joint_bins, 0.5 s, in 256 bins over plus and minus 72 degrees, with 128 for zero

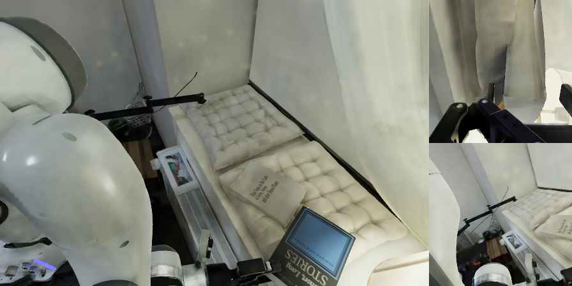R joints -35 33 -1 -141 149 100 -89, 553 -237 84, 99 -9 -6, 6 1 100, 73. Camera 369 -366 688, 19 69 -70, 96 -26 0

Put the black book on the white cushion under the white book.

126 128 130 128 127 128 127 154
